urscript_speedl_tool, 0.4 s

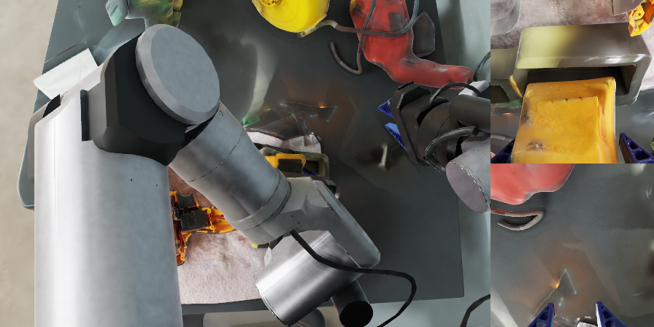R 370 756 222, -1 89 45, 52 39 -76, 31. L 191 768 134, 5 88 47, -100 1 9, 72. Camera 874, 18 97 18, 98 -18 0

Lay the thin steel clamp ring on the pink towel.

speedl(in_tool([0.000, 0.000, 0.000, 0.00, 0.00, 0.00]), a=5) # right
rq_move(177) # right
speedl(in_tool([0.007, -0.001, 0.016, 0.00, -0.01, 0.01]), a=5) # left
rq_move(179) # left
